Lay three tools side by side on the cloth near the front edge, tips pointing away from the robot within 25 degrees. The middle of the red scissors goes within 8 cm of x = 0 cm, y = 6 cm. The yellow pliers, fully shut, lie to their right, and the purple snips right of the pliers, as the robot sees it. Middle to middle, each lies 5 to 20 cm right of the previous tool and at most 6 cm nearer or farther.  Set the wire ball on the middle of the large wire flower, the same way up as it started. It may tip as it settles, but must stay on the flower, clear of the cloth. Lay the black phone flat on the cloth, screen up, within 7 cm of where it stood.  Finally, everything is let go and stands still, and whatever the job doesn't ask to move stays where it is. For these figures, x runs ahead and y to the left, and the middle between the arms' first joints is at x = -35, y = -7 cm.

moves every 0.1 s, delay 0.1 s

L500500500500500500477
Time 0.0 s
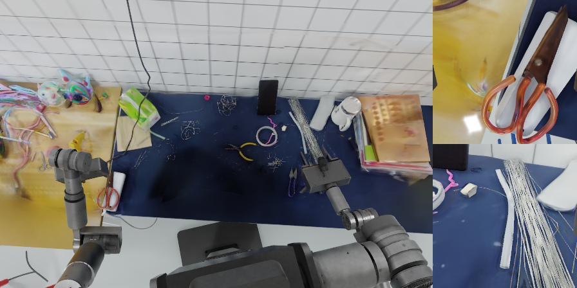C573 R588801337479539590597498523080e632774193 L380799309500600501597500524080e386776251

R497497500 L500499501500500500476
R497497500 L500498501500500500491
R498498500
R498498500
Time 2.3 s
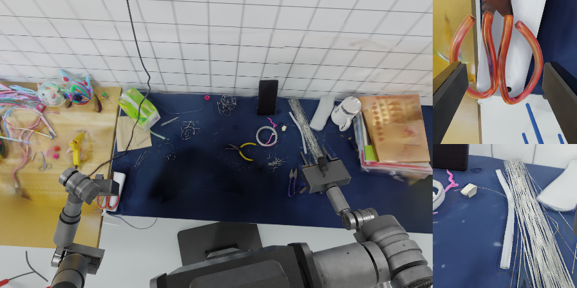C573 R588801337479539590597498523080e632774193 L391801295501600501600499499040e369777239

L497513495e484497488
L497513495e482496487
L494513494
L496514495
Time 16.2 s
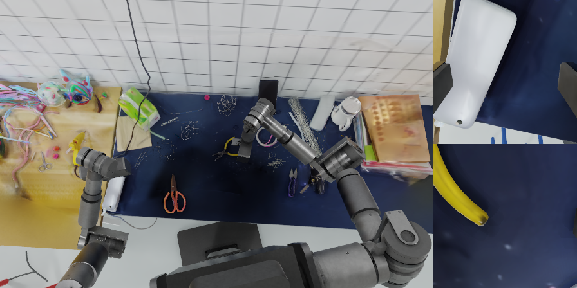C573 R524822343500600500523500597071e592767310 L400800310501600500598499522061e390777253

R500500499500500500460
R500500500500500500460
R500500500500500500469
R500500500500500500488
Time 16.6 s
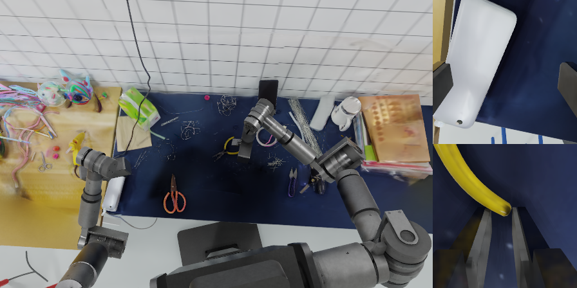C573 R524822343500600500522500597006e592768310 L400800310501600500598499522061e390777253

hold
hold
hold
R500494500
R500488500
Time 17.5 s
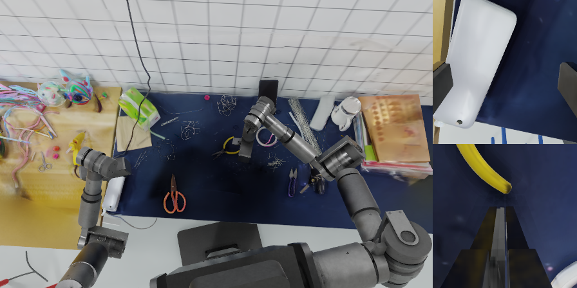C573 R524818342501600500522500597000e592766311 L400800310501600500598499522061e390777253

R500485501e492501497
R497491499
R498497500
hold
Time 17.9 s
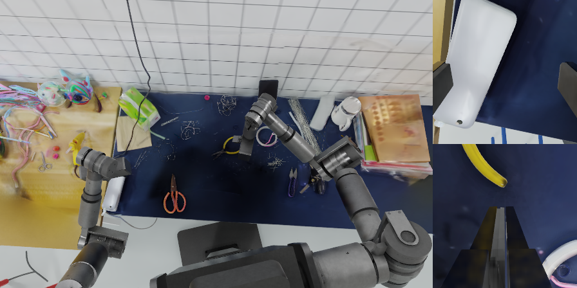C573 R524813342500600500523500597000e590766311 L400800310501600500598499522061e390777253

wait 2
R496499500500495500514
R493499500500491500509
R489498500500488500513
R486496501500486500511
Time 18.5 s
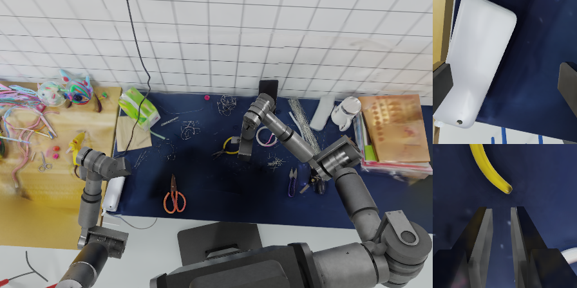C573 R522813342500600500513500599013e589765311 L400800310501600500598499522061e390777253

R490497501500491500500e487499498
R491497501500491500514e487500497
R487498499499487500514
R489498500500490500500
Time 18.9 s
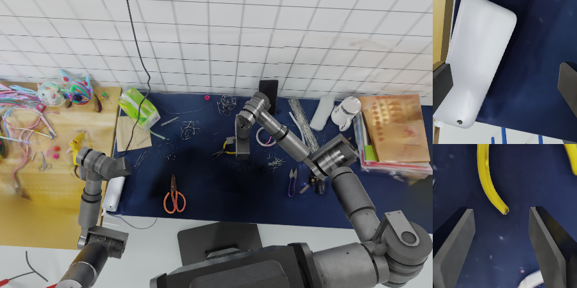C573 R518811343500600500496500600032e584764312 L400800310501600500598499522061e390777253

R491497501501491500513
R491497501500490500513
R490497501500490500500e488500496
R493498501500494500500e489503493
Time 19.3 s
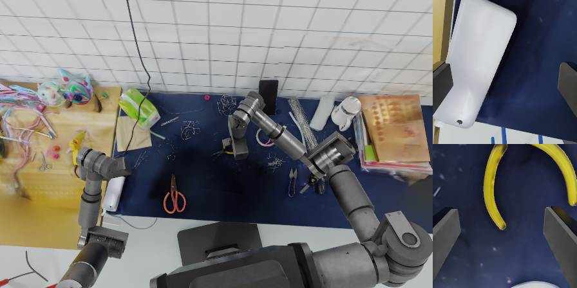C573 R514810343501600500481500598047e581762313 L400800310501600500598499522061e390777253

R492499498499495501513
R493499499500493500513
R494498500500493500500
R493498500500493500500
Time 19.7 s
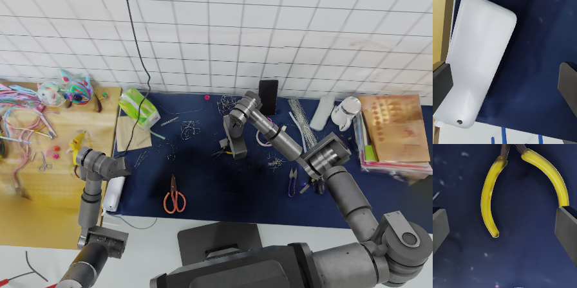C573 R512810343501600499471501596060e578762312 L400800310501600500598499522061e390777253

R495499501500494500500e491502495
R495499500500495500513e490503493
R494499498500496501513
R495499499500496500500
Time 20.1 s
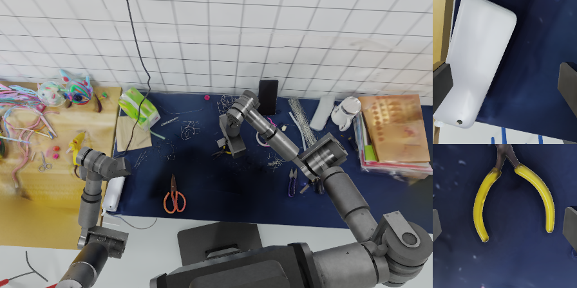C573 R509809344500600500463500593071e575761311 L400800310501600500598499522061e390777253

R496499500500496500500
R496499500500496500500
R497499501500497500500e493502495
R497499500500497500500e492503494
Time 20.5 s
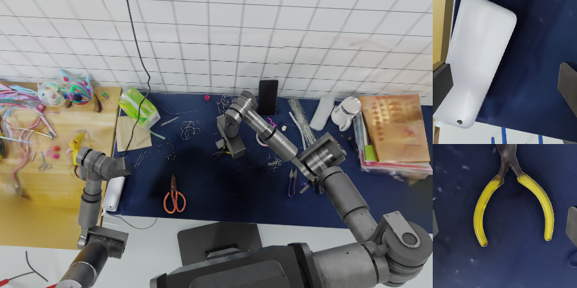C573 R508809344500600500458500591072e574761311 L400800310501600500598499522061e390777253

R496499499500497500500
R497500499500497500500
R497499500500497500507
R497499500500497500507
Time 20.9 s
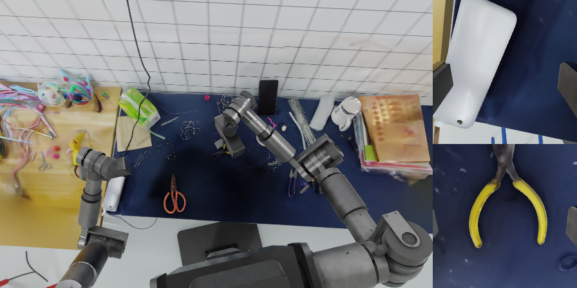C573 R507809343500600500454500589075e571761310 L400800310501600500598499522061e390777253

R497499500500497500500
R497499501500497500500e493502495
R497499501500497500500e492502494
R495498499
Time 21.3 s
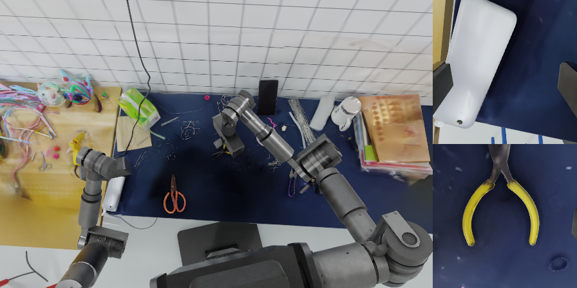C573 R506808344501600501450499586079e570761309 L400800310501600500598499522061e390777253

R498500499
hold
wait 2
R501506499
R502512499
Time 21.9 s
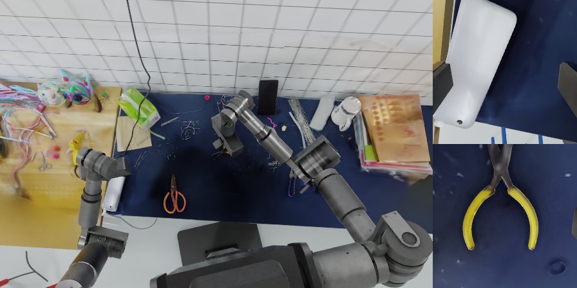C573 R505808344500600500449500586079e569761308 L400800310501600500598499522061e390777253

R504515499
R504515499
R503511499
R502511500
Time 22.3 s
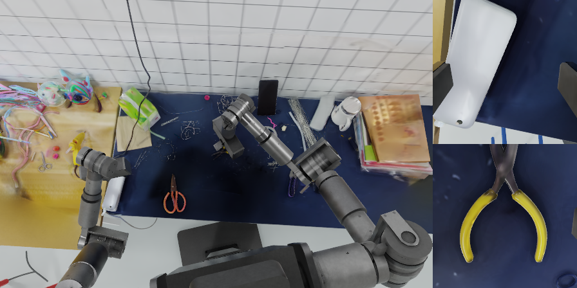C573 R506814343500600500449500586079e570764307 L400800310501600500598499522061e390777253

R502513500
R503513500e500507492
R502511500e499507492
R500510499
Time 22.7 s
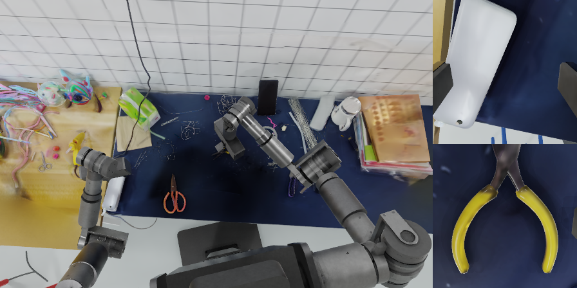C573 R507819344501600501449500586079e571766305 L400800310501600500598499522061e390777253

R501508500
R503506500
R503505501
R503505502
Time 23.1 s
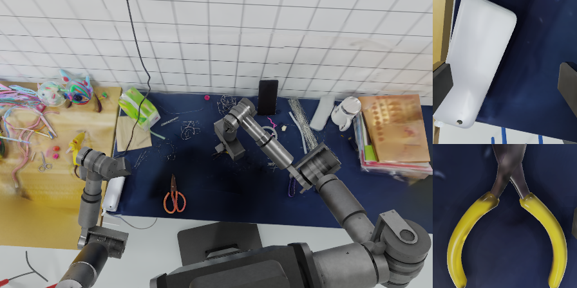C573 R507821344500600500449500586079e571767304 L400800310501600500598499522061e390777253

R502503501500500500460
R501501500500500500460
R501500500500500500460
R501500500500500500460
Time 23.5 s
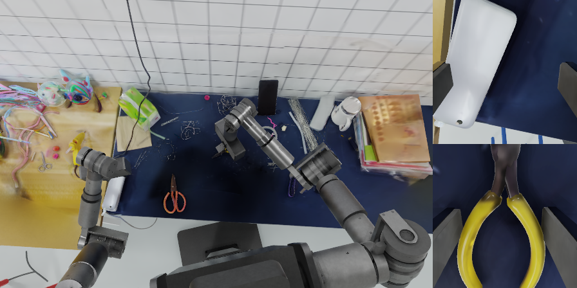C573 R508822344500600500449500586043e572768303 L400800310501600500598499522061e390777253

R500500500500500500460
R500500500500500500460
R500500500500500500460
R500494500
R500488500
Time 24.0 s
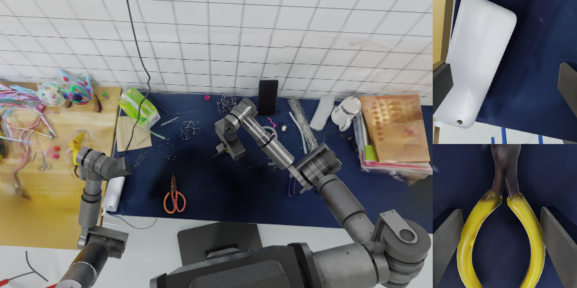C573 R508822344500600500449500586042e572767304 L400800310501600500598499522061e390777253

R500486501
R499488501
R499487501
R500486500
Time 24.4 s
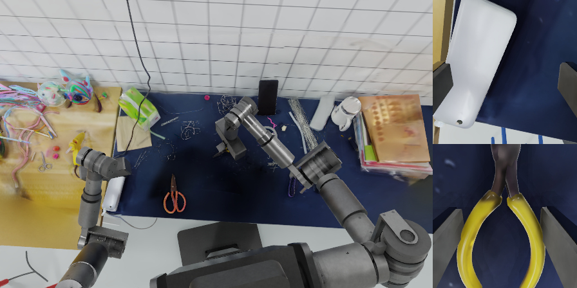C573 R508818344501600500449501586042e572766305 L400800310501600500598499522061e390777253

R499485500
R499490501
R499496501
Re496502496
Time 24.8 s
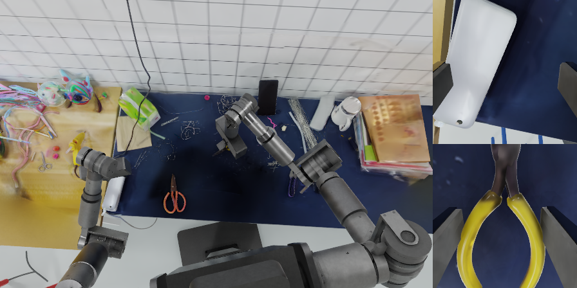C573 R509814344501600500449501586042e571765306 L400800310501600500598499522061e390777253

Re497502496
R498499499
hold
hold
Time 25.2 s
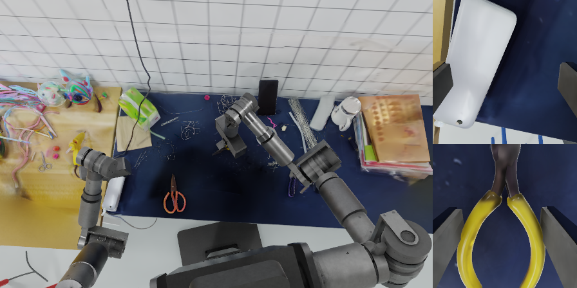C573 R508813344500600500449500586042e570765306 L400800310501600500598499522061e390777253

hold
hold
hold
Re500500500
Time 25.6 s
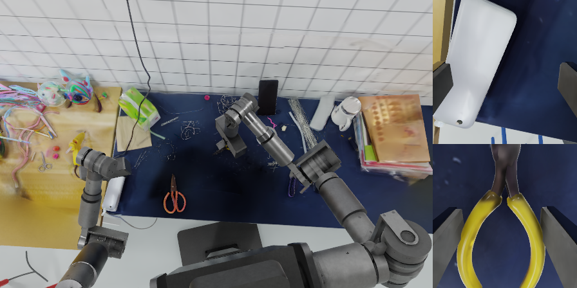C573 R508813344500600500449500586042e570765305 L400800310501600500598499522061e390777253

R499501498500502500490e500500500
R497500497500504500490e499500499
R496500496500506500490e498500499
R494500494500508500490e497500498
R493501493500509500490e497500498
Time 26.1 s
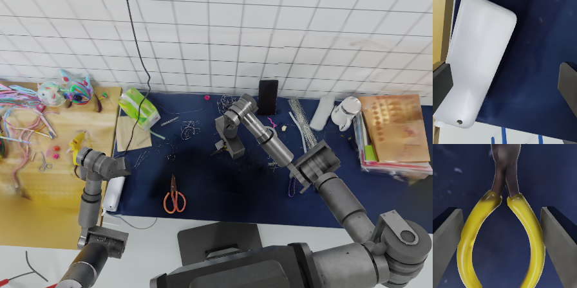C573 R507813343500600500456500590042e570765305 L400800310501600500598499522061e390777253

R492501492500510500490e496500498
R491500491500512500490e496500498
R490500489500514500490e496500497
R490501488500514500490e496501497
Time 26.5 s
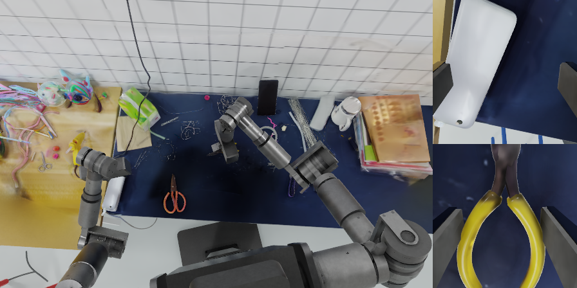C573 R504813339501600500473500596042e568765304 L400800310501600500598499522061e390777253

R489501487500515500490e495501497
R488501486500517500490e495501497
R488501485500517500490e495501496
R488501485500518500490e494501496
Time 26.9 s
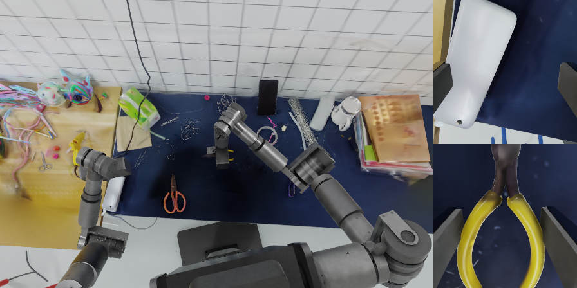C573 R499814334501600499498501600042e566765303 L400800310501600500598499522061e390777253

R487501484500519501490e494501496
R487501483500519501490e494501496
R488501482500519500490e494500496
R488501482500519500490e493499496
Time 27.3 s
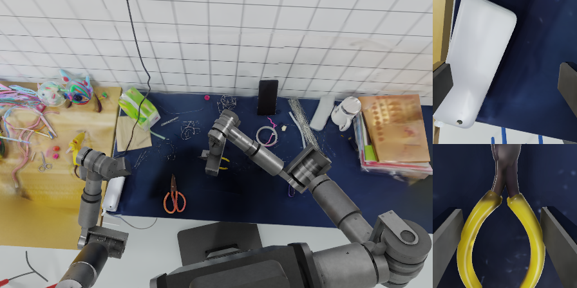C573 R494814327500600499527501596042e563765301 L400800310501600500598499522061e390777253

R488500482500520500490e493499496
R489501482500520500490e493499496
R489501482500520500490e493499496
R490501482500520500490e493499496
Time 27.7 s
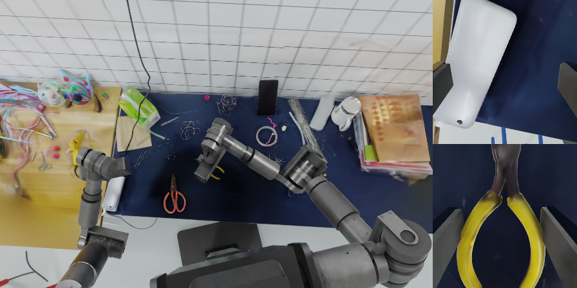C573 R489814320500600499556501583042e561765300 L400800310501600500598499522061e390777253

R490501482500519500490e493499496
R490501482500518500490e493499496
R491501483500518500490e493499496
R492501483500517499490e493499496
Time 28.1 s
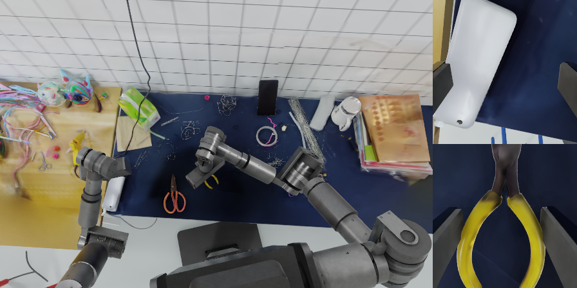C573 R485815312500600500578500562042e558765298 L400800310501600500598499522061e390777253

R492501484500517499490e493499496
R492500484500516500490e494499496
R494500486500514500490e496500497
R495501487500513500490e496500497
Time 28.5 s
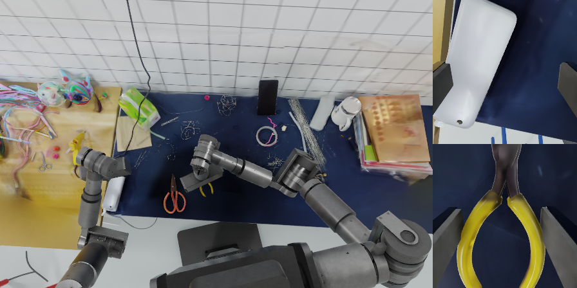C573 R482815306500600499592500540042e556765297 L400800310501600500598499522061e390777253

R495501488500513500490e496500497
R495501489500511500490e497499498
R496500491500509500490e497499498
R497500492500508500490e497500498
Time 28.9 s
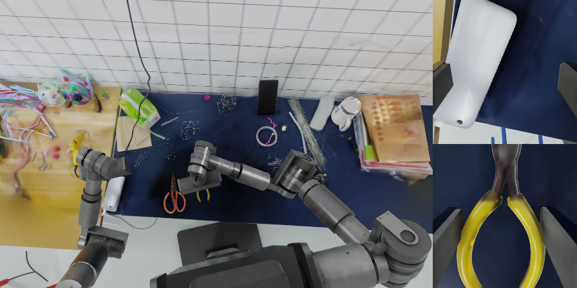C573 R480816301500600499597500522042e555765296 L400800310501600500598499522061e390777253

R498501493500506500490e498500499
R499500496500504500490e499500499
R499500498e499500499
Re499500500
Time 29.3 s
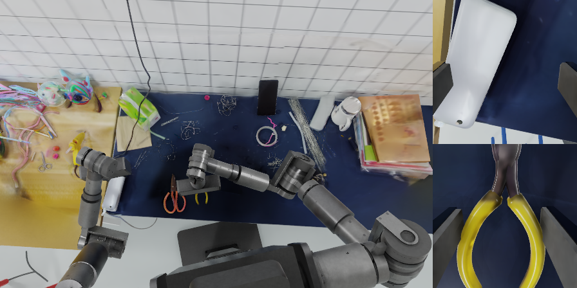C573 R479816299500600499599500515042e554765295 L400800310501600500598499522061e390777253

hold
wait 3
R500505500
R500510500
R501511499
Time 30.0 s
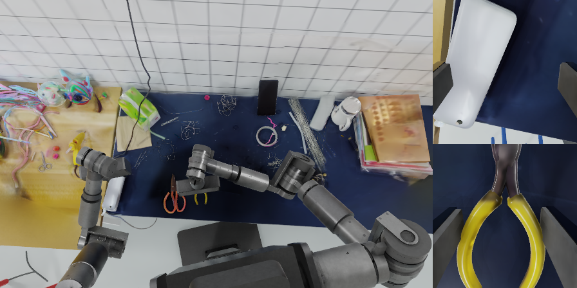C573 R478816298500600499599500515042e554765295 L400800310501600500598499522061e390777253

R501510499
R501509500
R500508500e500506492
R500506500e499505492
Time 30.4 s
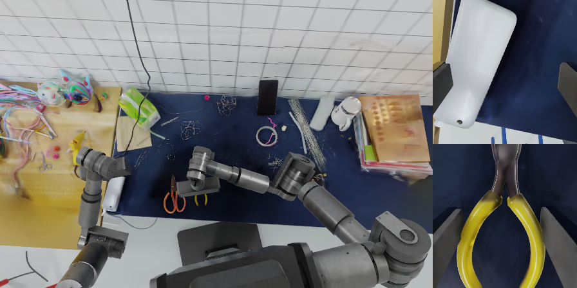C573 R479820299500600500599500515042e555766294 L400800310501600500598499522061e390777253

R500505498
R500502499500501500514
R500500499500501500514
R500500500500500500510
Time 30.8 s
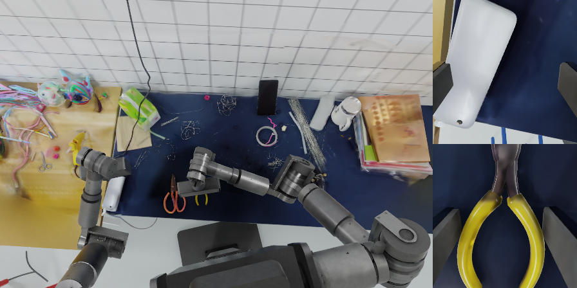C573 R479822298500600500599500514051e555768292 L400800310501600500598499522061e390777253

hold
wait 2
R500494500
R500488500
R499485500
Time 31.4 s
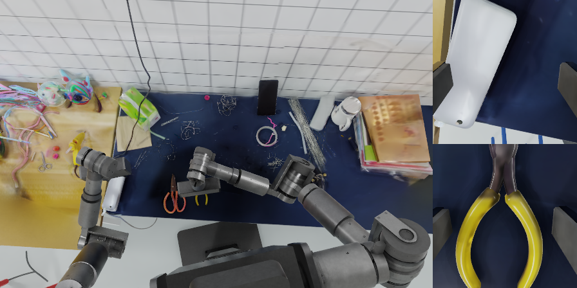C573 R479821298501600499599500514056e555768292 L400800310501600500598499522061e390777253

R499485500
R499491500
R500491501500500500488
R500488500500500500488
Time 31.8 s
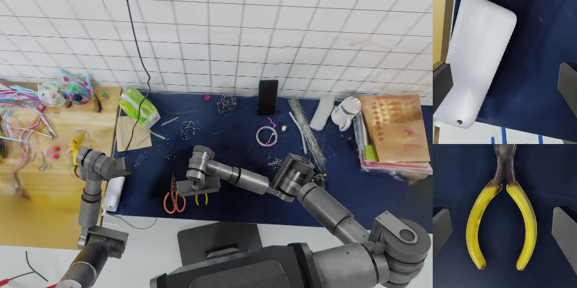C573 R479816298501600499599500514053e553766293 L400800310501600500598499522061e390777253

R499485500500500500495
R499488500
R499494501
hold
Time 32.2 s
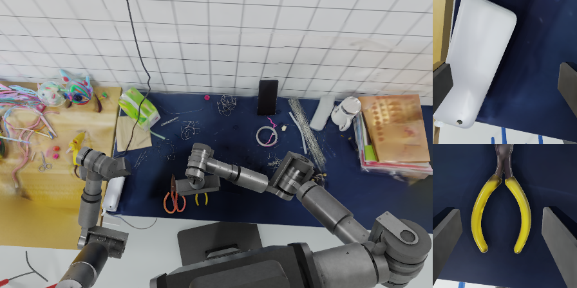C573 R479812298501600499599499514045e552764294 L400800310501600500598499522061e390777253

hold
hold
R505500502500501501500e505503501
R517501506497503502500e517510503
R536501515495506503500e534517506
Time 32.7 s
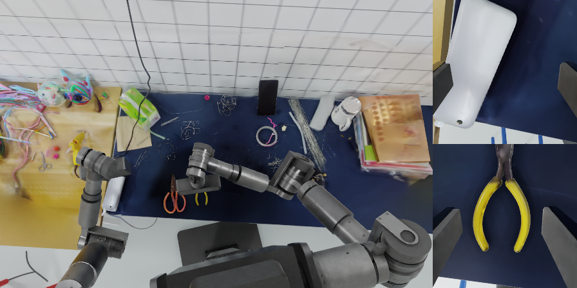C573 R480811299499600499599501513045e555765295 L400800310501600500598499522061e390777253

R555503521493509503500e551524506
R574504526494512503500e565528504
R590504527496514503500e577529499
R603504525498515501500e586526493
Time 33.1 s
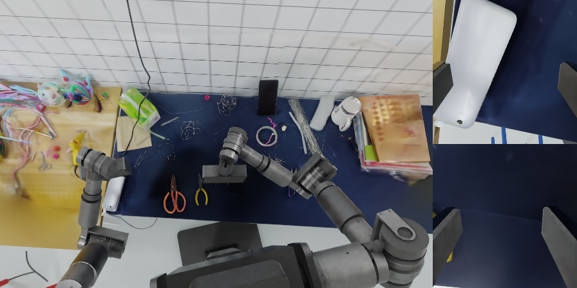C573 R504810307494599491600506500045e575774296 L400800310501600500598499522061e390777253

R611503520500515499500e588520487
R613501513503513497500e587514482
R607498506505511495500e580507479
R593496501505510493500e568501480
